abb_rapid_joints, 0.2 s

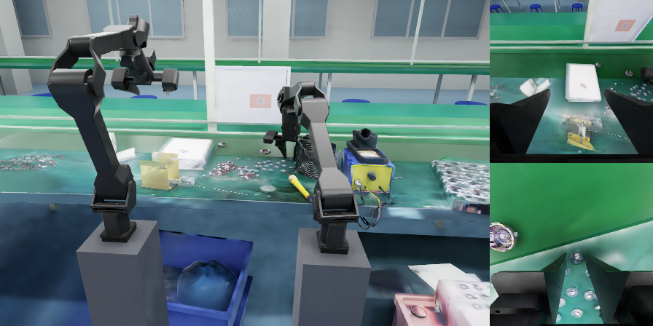R joints 9 147 131 -66 5 25, 522 -176 12, 16 -6 -99, -28 -96 1, 28. L joints 2 70 73 -45 0 1, 352 261 273, 74 3 -67, 3 -100 -1, 86. Camera -655 -105 462, 92 8 -38, 8 -100 0
T_ROB_R: MoveAbsJ [9.4,146.6,130.8,-65.6,4.7,25.2], vmax, fine, tool0;
T_ROB_R: g_MoveTo 28.3;
T_ROB_L: MoveAbsJ [1.6,70.3,73.3,-44.8,-0.5,0.7], vmax, fine, tool0;
T_ROB_L: g_MoveTo 86.0;

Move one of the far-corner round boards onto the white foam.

T_ROB_R: MoveAbsJ [9.3,146.6,130.7,-65.5,4.5,25.1], vmax, fine, tool0;
T_ROB_R: g_MoveTo 21.3;
